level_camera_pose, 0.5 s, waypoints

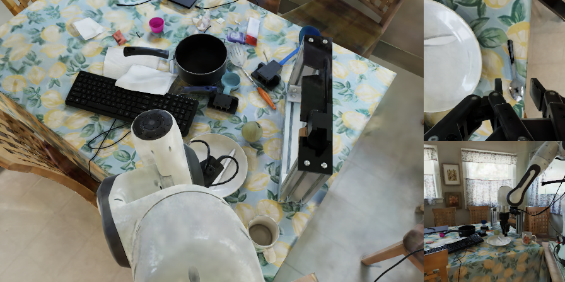R -94 823 273, 3 100 -1, -60 1 -80, 33. Camera 971, 0 89 45, 100 0 0
R477706318503600499440501420033

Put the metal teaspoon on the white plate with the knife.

R470731317500600500454500411034
